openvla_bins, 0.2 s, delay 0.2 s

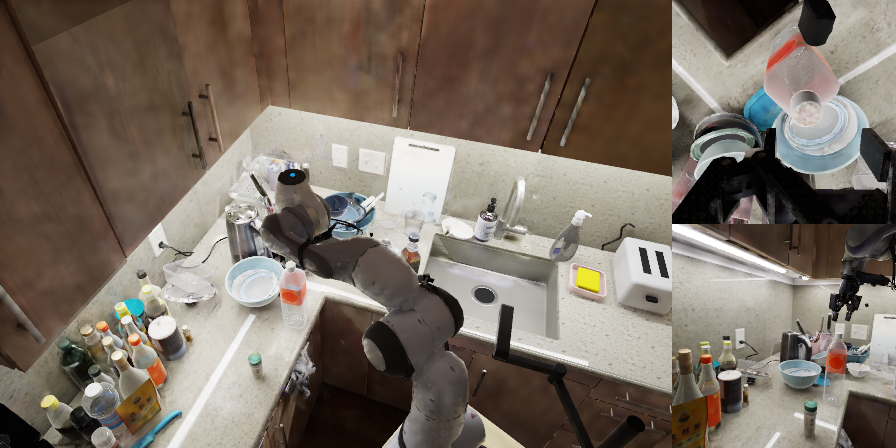R -142 93 1363, -10 63 77, -82 39 -41, 66. Camera 1356, 0 -73 -68

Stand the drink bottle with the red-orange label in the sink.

128 128 128 128 128 128 191
